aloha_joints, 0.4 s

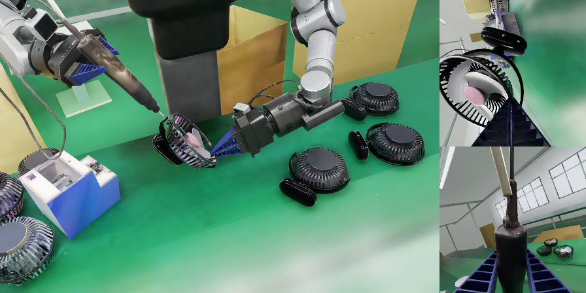R joints 37 -64 -6 -134 -36 -35 -53, 340 -234 404, 80 51 33, 60 -72 -35, 37. L joints -32 30 -37 -74 120 53 -76, 354 -68 123, -1 -96 -27, 13 26 -96, 4. Camera 933 -214 700, -70 20 -68, 33 94 -6
[-0.564, 0.516, -0.652, -1.291, 2.086, 0.929, -1.322, 0.03, 0.650, -1.118, -0.099, -2.342, -0.629, -0.612, -0.926, 0.36]

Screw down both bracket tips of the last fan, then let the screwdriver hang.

[-0.488, 0.510, -0.634, -1.349, 2.066, 0.906, -1.501, 0.00, 0.650, -1.118, -0.099, -2.342, -0.629, -0.612, -0.926, 0.00]
